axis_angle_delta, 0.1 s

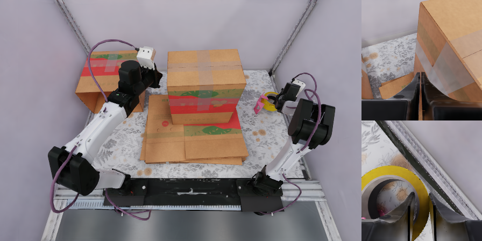R 453 -521 54, 65 -51 -57, -62 -79 0, 21. L 416 133 321, 88 -43 -22, -41 -91 10, 0. Camera -113 29 855, 49 2 -87, 0 -100 -2

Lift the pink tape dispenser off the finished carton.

right position: -0.3 0.2 -0.4; rotation: 0.28 0.86 0.43 1.6; gripper: 0.0
left position: 0.0 0.0 0.0; rotation: 0.09 0.23 0.97 0.1
